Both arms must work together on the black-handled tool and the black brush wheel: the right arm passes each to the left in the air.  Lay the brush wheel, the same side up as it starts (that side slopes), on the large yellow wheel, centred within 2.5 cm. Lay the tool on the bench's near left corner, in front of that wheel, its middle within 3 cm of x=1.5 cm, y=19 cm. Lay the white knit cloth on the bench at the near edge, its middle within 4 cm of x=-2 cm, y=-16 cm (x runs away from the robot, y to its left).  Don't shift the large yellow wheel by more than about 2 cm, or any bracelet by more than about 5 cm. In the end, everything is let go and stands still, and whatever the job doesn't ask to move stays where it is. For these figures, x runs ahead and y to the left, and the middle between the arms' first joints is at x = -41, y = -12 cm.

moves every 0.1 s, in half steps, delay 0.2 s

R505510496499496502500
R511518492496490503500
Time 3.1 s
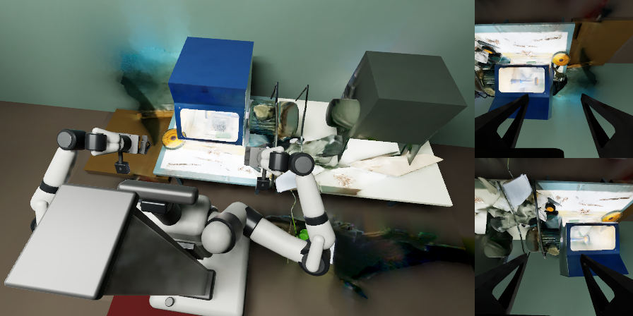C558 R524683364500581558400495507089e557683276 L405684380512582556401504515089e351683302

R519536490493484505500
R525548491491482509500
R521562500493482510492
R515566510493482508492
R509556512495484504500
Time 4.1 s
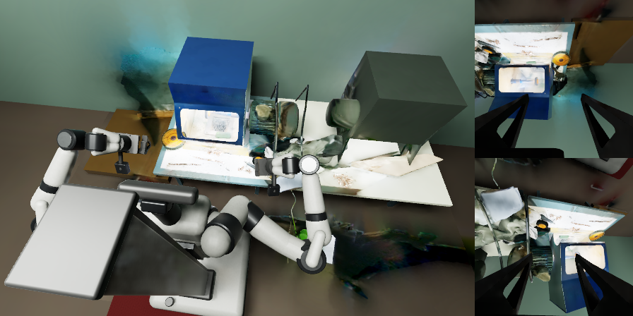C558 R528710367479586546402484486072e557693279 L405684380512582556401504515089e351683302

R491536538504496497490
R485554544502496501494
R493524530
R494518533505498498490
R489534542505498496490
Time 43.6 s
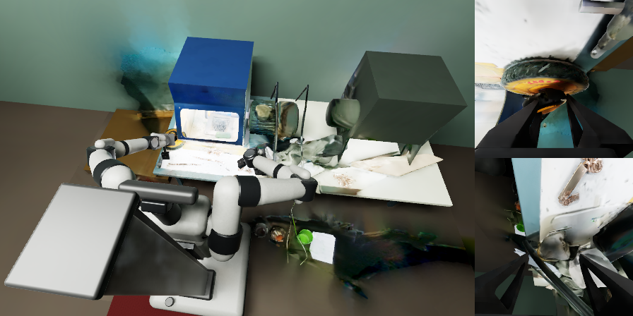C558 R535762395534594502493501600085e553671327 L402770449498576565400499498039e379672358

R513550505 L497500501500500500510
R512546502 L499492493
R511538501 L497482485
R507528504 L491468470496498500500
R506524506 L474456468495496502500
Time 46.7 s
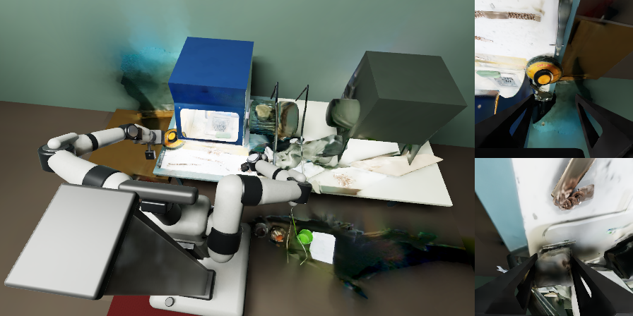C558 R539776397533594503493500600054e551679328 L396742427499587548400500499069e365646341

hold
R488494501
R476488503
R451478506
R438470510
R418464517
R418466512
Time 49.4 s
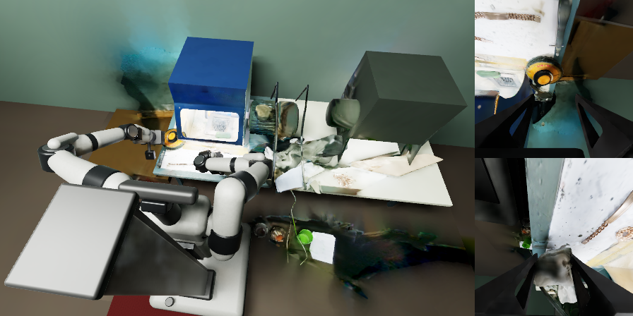C558 R480769396534594502493500600054e521684351 L396742427499588548400500499069e365646341

R487514500
R486510504
R489510503
R489510503
R488508505
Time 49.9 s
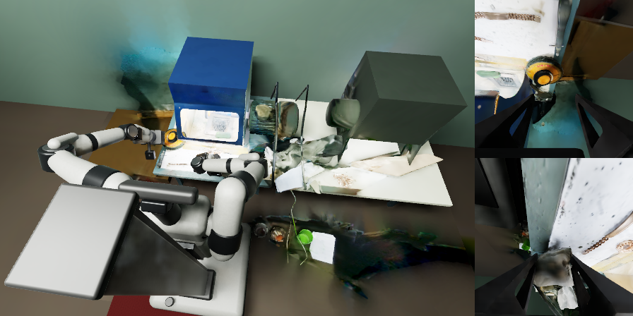C558 R477773396534594502493500600054e517686352 L396742427499588548400500499069e365646341

R485508506
R488504505
R491500504
R494498503
R494498503
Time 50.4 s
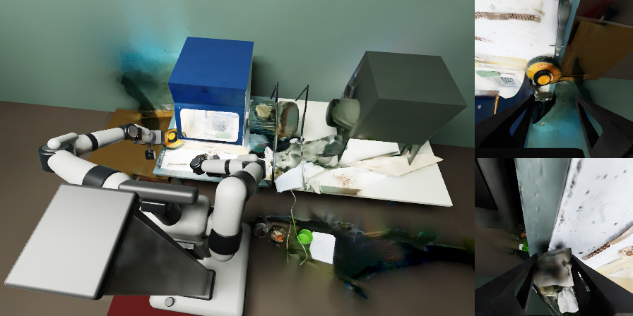C558 R476776396534594502493500600054e516687352 L396742427499588548400500499069e365646341

R495498502
hold
hold
hold
hold
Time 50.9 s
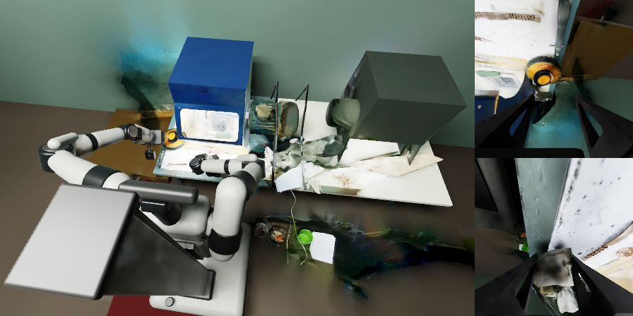C558 R475775396534594502493500600053e515687352 L396742427499588548400500499069e365646341

R500500500500500500533
R500500500500500500533
R502500501500500500529
R500500500500500500509
hold
hold
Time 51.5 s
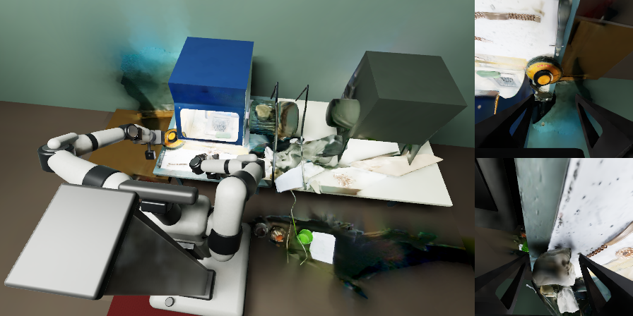C558 R475775396534594502493500600084e515687352 L396742427499588548400500499069e365646341

hold
R498492499
R494482499
R488468498
R482456495
R476444494
R474434493
R471430495e482438517
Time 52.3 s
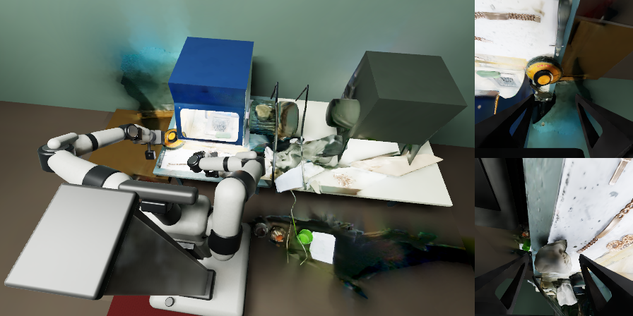C558 R473769396534594503493500600085e515683354 L396742427499588548400500499069e365646341

R472432496e479434518
R484458500
R493484501
R501502494
R502504492
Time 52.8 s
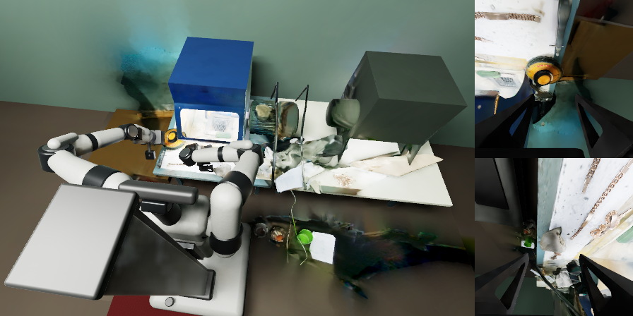C558 R468755397534594503493499600085e512671357 L396742427499588548400500499069e365646341

R501502494
R501502494
R501502494
R500502496
hold
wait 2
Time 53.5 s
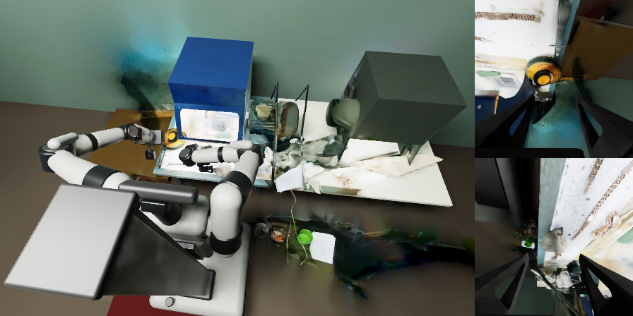C558 R468755396534594503493500600085e512671357 L396742427499588548400500499069e365646341

hold
hold
hold
hold
hold
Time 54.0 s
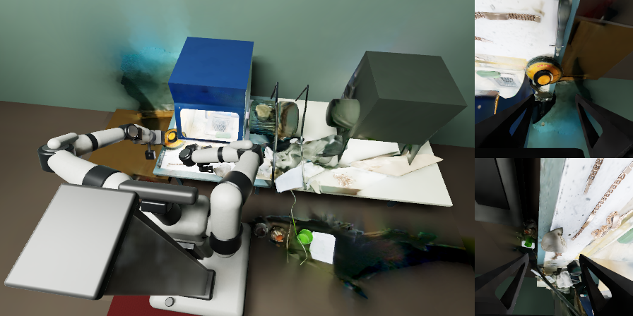C558 R468755396534594503493500600085e512671357 L396742427499588548400500499069e365646341

hold
hold
hold
hold
hold
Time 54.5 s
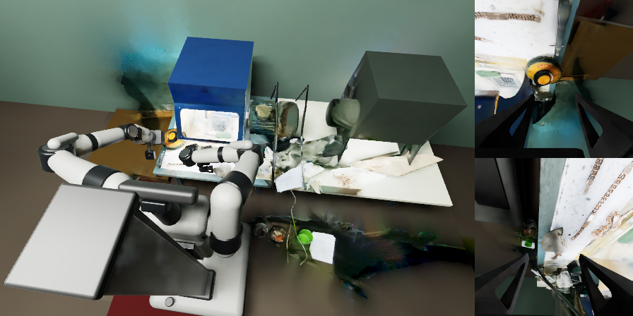C558 R468755396534594503493500600085e512671357 L396742427499588548400500499069e365646341

done
